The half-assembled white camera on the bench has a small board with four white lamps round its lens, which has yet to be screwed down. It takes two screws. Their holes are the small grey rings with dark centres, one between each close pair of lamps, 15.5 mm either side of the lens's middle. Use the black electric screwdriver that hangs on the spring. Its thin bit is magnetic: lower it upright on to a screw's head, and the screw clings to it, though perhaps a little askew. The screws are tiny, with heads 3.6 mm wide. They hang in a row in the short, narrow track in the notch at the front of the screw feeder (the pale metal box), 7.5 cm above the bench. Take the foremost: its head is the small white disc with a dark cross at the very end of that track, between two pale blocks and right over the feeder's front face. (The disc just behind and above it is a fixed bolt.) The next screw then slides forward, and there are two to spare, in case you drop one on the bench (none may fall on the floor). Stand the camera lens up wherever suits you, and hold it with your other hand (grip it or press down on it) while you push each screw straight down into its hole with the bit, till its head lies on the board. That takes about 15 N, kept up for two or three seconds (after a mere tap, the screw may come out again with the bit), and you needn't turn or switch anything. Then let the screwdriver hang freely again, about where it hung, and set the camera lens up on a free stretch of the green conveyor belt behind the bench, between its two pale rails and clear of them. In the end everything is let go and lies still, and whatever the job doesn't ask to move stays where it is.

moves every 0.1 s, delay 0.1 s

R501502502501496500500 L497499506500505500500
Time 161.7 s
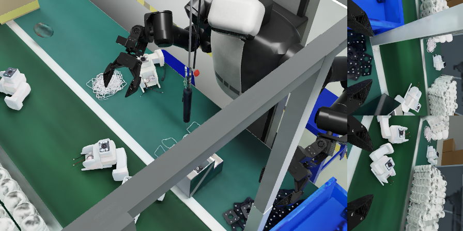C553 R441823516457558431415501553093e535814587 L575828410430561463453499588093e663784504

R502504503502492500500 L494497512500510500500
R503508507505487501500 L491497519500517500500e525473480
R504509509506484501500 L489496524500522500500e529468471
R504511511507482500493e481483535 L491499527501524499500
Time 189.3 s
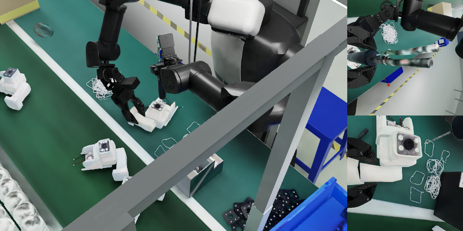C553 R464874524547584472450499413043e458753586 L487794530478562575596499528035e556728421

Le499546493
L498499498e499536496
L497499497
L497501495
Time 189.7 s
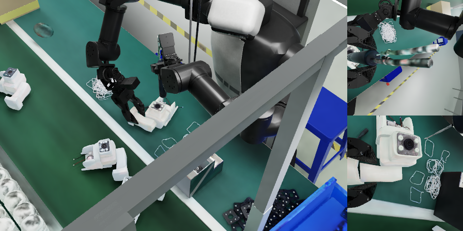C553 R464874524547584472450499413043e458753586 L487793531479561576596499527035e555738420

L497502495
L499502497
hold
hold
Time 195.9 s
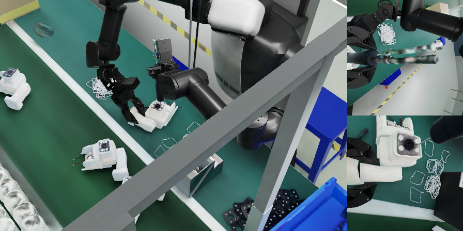C553 R464874524547584472450499413043e458753586 L484800533477559577596501528034e554747421

L504515493497499498490
L504515493497499498490
L504515493497499497490
L504515493497499497490
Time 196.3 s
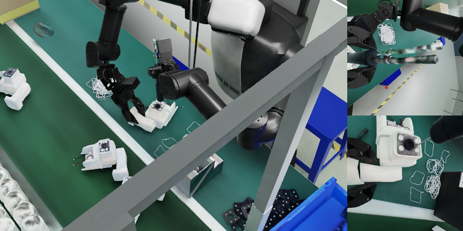C553 R464874524547584472450499413043e458753586 L484800533477559577596501528034e554747421

L504515493497499497490
L504515493497500497490
L504515493497500497490
L504515493497499497490
L504515494497499498490
L504515494497499498490
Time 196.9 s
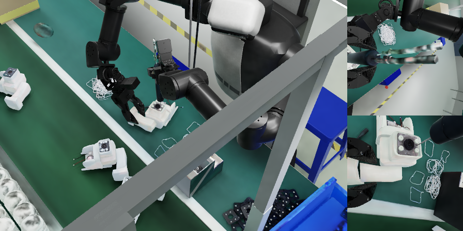C553 R464874524547584472450499413043e458753586 L484800533477559577596501528034e554747421

L504515493497500497490
L504515493497500497490
L503515493497499497490
L504515494497499498490
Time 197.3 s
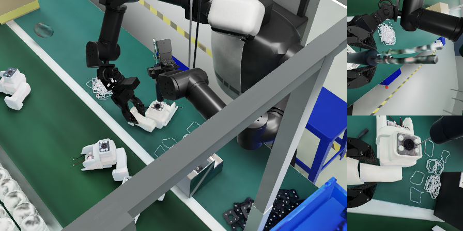C553 R464874524547584472450499413043e458753586 L484800533477559577596501528034e554747421

L504515494497499498490
L504515493497499497490
L504515493497499497490
L504515493497499497490
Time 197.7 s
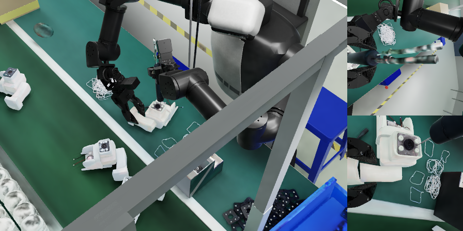C553 R464874524547584472450499413043e458753586 L484800533477559577596501528034e554747421

L504515493497500497490
L504515493497500497490
L504515493497499497490
L504515494497499498490
L504515494497499498490
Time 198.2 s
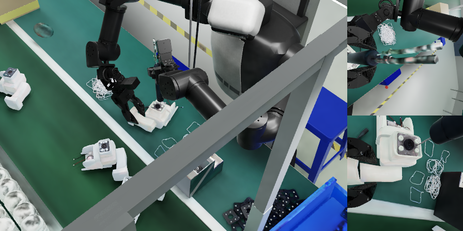C553 R464874524547584472450499413043e458753586 L484800533477559577596501528034e554747421

L504515493497500497490
L504515493497500497490
L503515493497499497490
L504515494497499498490
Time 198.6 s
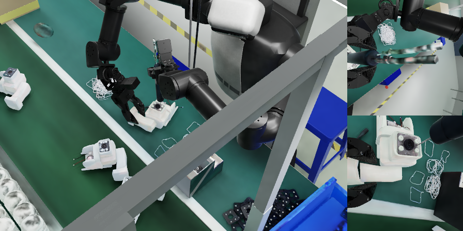C553 R464874524547584472450499413043e458753586 L484800533477559577596501528034e554747421

L504515494497499498490
L504515493497499497490
L504515493497499497490
L504515493497499497490
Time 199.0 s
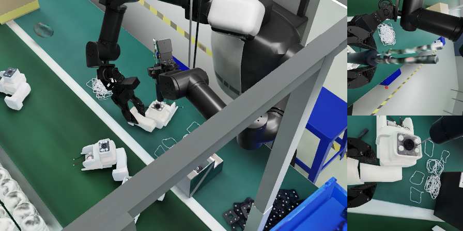C553 R464874524547584472450499413043e458753586 L484800533477559577596501528034e554747421

L504511493497499497490
L504508493497500497490
L504505493497500498490
L503502495497500498490
L503500496
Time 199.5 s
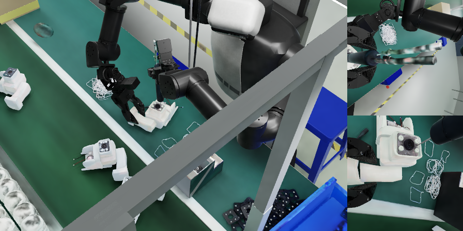C553 R464874524547584472450499413043e458753586 L484800532477561576596500528035e554746421

L502497498
L502493499
L501490500
L501485501
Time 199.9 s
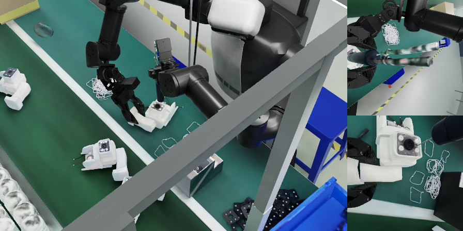C553 R464874524547584472450499413043e458753586 L485799530478563575596499528034e554744421

L500482501
L499486502
L499492502
L500497501
